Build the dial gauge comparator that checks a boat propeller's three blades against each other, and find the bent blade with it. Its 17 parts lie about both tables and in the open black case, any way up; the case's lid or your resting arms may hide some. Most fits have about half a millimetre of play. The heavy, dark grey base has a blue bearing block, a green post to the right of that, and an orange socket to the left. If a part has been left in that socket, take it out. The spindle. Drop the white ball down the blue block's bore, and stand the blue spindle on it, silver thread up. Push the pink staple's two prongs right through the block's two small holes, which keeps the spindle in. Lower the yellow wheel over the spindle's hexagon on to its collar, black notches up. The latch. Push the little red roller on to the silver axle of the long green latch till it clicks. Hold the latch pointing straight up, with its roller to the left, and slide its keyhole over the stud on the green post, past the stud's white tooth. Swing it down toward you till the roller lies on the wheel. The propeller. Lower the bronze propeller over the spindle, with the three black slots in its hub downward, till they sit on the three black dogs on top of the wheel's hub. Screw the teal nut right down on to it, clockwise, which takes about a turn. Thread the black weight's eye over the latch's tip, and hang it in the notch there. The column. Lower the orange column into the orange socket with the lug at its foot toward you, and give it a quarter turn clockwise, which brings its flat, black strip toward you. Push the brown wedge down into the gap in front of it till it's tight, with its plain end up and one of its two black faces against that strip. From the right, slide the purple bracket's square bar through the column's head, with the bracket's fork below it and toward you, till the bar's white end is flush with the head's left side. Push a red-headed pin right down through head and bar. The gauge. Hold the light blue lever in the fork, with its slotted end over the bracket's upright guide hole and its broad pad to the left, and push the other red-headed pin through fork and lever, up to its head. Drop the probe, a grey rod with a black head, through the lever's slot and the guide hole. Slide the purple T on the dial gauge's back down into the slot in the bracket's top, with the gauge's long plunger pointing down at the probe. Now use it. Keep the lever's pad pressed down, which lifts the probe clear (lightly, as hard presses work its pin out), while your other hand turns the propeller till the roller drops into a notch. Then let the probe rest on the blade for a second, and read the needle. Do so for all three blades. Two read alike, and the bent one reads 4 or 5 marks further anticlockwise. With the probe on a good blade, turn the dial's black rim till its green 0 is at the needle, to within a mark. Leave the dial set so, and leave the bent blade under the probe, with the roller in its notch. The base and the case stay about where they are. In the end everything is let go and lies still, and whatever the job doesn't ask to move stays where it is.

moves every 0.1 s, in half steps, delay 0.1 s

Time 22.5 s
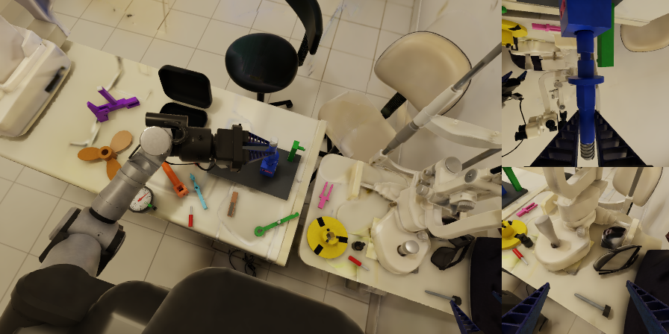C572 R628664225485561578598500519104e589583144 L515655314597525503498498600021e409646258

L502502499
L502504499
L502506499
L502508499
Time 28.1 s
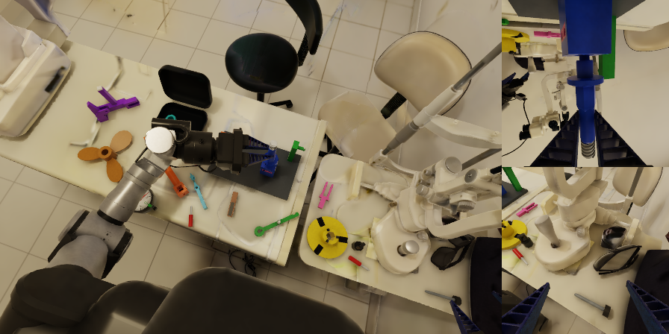C572 R628664225485561578598500519104e589583144 L515661314598521500500498600021e412648257

L501508502
L501510502
L500508500
L500508500
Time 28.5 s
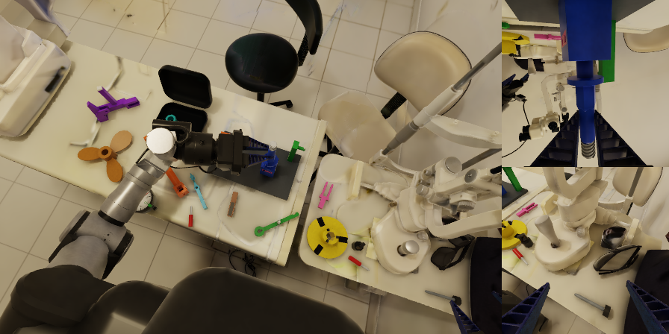C572 R628664225485561578598500519104e589583144 L515663314598522500500498600021e413648257

L500508500
L499508502
L499510502
L499512502
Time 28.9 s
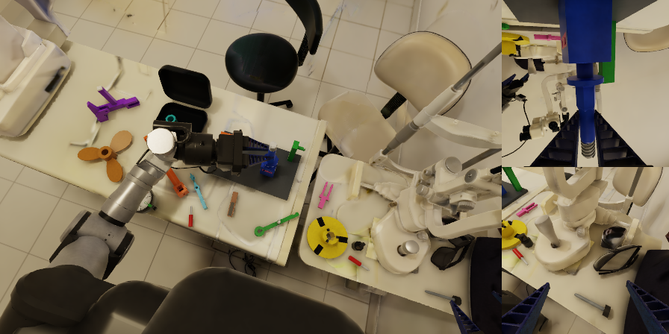C572 R628664225485561578598500519104e589583144 L515663314598521500500498600021e413649257

L500508500
L500508500
L500508500
L501508502
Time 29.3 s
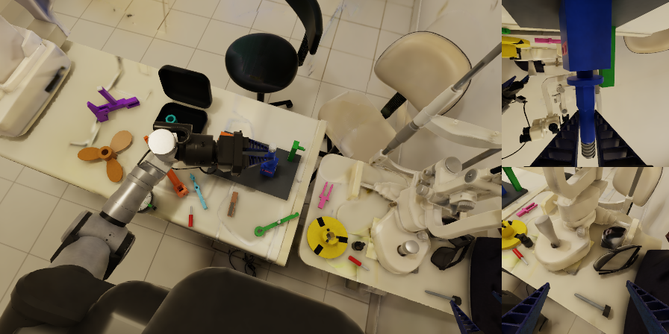C572 R628664225485561578598500519104e589583144 L515665314598522500500498600021e413649256

L501508502
L498508501
L500508500
L501508502
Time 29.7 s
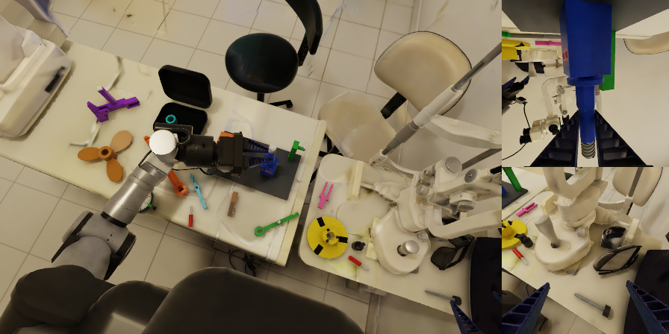C572 R628664225485561578598500519104e589583144 L515666313598522500500498600021e414649256

L499506502
L498506501
L500506500
L501504502
